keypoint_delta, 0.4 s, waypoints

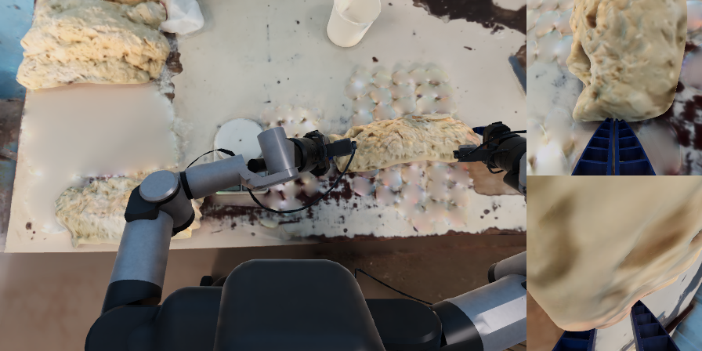R 634 876 321, 3 82 57, -20 -56 81, 32. L 207 891 275, 61 74 27, 22 17 -96, 2. Camera 906, 1 97 22, 100 -1 0

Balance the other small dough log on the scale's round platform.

R463500481466498501482502495 L482483500505493504507495496
